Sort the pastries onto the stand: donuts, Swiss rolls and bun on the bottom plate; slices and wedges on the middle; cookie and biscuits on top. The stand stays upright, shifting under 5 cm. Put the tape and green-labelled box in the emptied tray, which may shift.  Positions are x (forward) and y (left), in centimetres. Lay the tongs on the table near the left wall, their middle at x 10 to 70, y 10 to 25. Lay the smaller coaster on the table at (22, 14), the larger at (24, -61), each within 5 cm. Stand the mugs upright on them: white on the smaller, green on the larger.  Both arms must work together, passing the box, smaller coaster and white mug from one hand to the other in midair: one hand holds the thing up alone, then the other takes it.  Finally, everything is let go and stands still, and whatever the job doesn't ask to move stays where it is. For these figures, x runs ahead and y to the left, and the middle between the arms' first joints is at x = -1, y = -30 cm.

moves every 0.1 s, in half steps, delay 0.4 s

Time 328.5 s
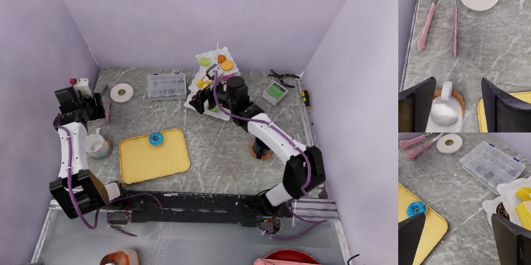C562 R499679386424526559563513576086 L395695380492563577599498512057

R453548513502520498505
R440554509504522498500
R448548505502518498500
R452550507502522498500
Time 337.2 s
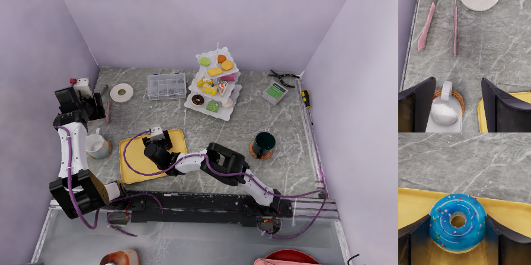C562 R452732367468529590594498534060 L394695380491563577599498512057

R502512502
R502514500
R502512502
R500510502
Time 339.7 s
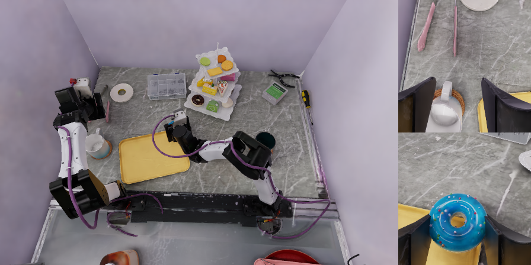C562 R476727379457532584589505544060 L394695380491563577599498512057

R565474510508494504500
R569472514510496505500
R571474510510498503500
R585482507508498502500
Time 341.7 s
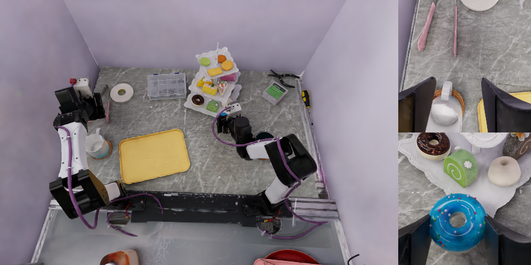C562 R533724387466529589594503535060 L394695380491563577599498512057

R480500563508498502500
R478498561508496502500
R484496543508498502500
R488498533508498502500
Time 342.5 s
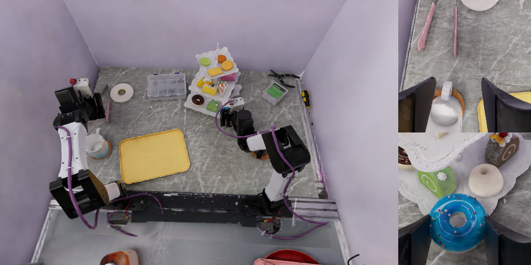C562 R534726398468529590594502533060 L394695380491563577599498512057

R495504514508498502500
R495502516508498502500
R495500514508498502500
R495500514506498502500
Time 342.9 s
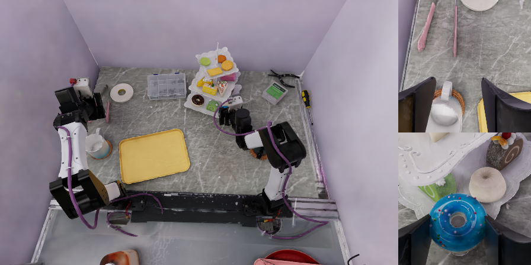C562 R533729401468529590594502533060 L394695380491563577599498512057

R497498510506498502500
R497494510506498502500
R498492508506498502500
R498492506506498502500
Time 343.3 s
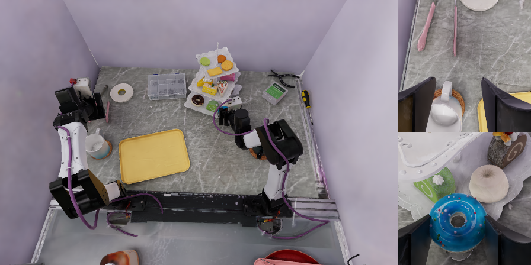C562 R533731402468529590594502533060 L394695380491563577599498512057

R498492506506498502521
R498494506506498502521
R500494506506500500517
R500496504
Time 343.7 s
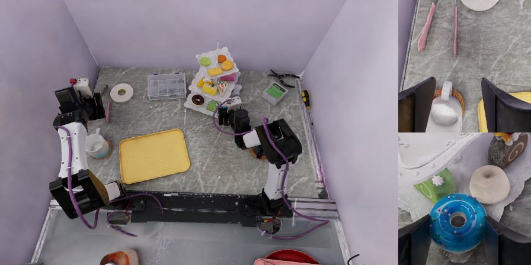C562 R533731402468529590594502533060 L394695380491563577599498512057

hold
hold
hold
hold
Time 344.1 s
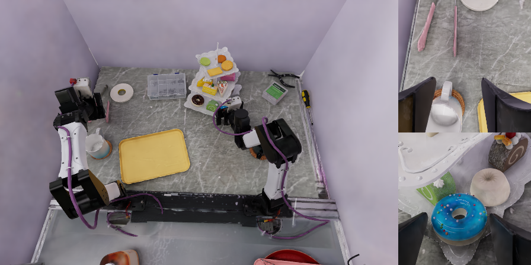C562 R532731403467527591594502534080 L394695380491563577599498512057

hold
hold
hold
R502500496 L503504518494510502500
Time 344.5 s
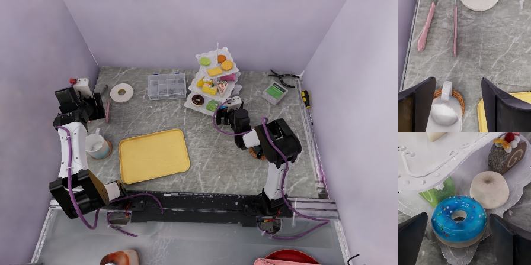C562 R532730403467526591594501534080 L394695380492563577599498512057

R503498490496500500500 L508506536490522505500
R505492484 L510510566486530507500
R507484478 L513510583486534507500
R510474473 L521510591486538505500
R508474473 L522506565490530503500
R514478461 L524512561490530501500
R517488451496500498500 L526520561490530501500
R521494441494500498500 L529524578490534501500
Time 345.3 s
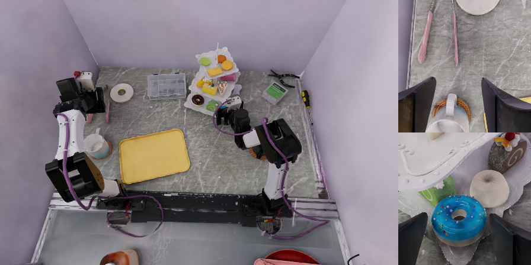C562 R532729403467526591594501534081 L394698391498569573600502501057

R517492451 L528526562490530501500
R521492451 L531532556490530499500
R527498444496502496500 L533534554490530499500
R534506434494504496500 L536536570492534498500
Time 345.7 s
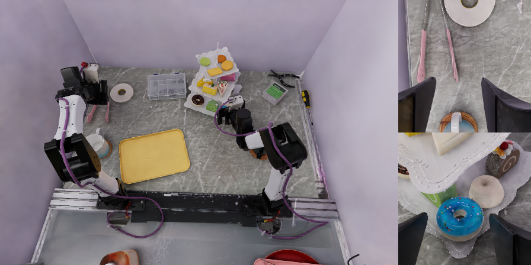C562 R534725399467525591594501534081 L394701403504572569599504490057

R531504446496504496500 L533534556492528498500
R536500460496510496500 L539546548490528497500
R542500471494514494500 L539548544490528497500
R550500471494518492500 L541550558492532496500
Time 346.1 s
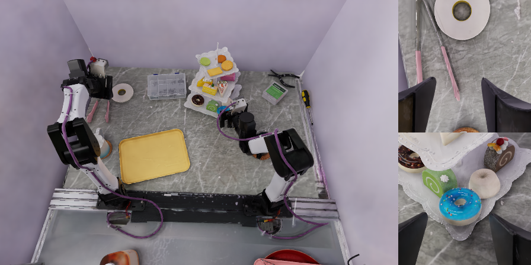C562 R536722393467524591594501534081 L396706413511575565598504479057

R545504473494516494500 L539544546494528496500
R549506485492520494500 L542552540492528496500
R556508497490526497500 L544554535492528496500
R565504508488530497500 L547556547492528496500
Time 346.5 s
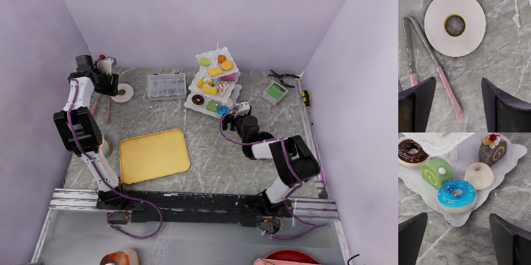C562 R540719391471523593595500530081 L399714422517578560595503469057

R553496509492526498500 L542550536492524494500
R558484525496532502505 L541550524492520494500
R566484536498538506505 L537542516492518494500
R564488536496538506500 L531526516496516494500
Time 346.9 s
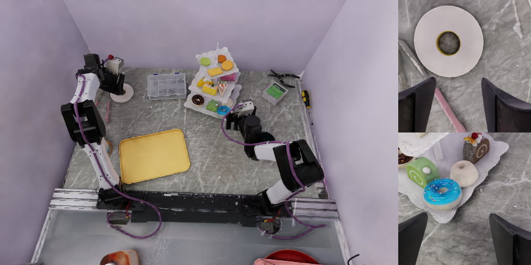C562 R546720391480526594598498521081 L402723429522580556591503459057

R572506540494544506500 L529516512498514494500
R574528538490546507500 L526510500496510494500
R564534528490540505500 L524504497498508494500
R568536532492544504505 L522500497498508494500
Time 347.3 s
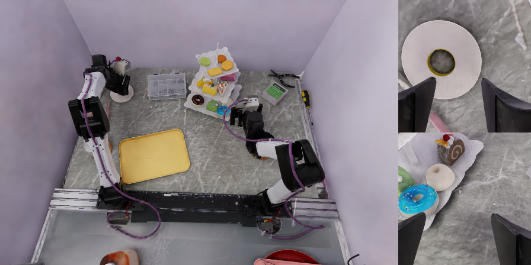C562 R554716397495525597600498506085 L405730434526581552589502454057

R570532536496548504505 L522502497498508494500
R558524533498540506500 L522500497498508494500
R564530534500546504500 L520502497498508494500
R568530536502550504500 L516502499498506496500
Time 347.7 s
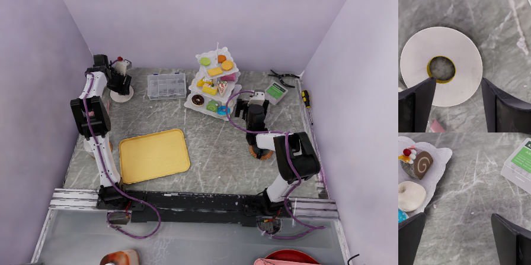C562 R563719403512527595599498488086 L406731434526582552588501453057

R554522533502542504500 L508504498
R562526530504546504500 L502504498
R568528528506550504500
R555522521504542504500
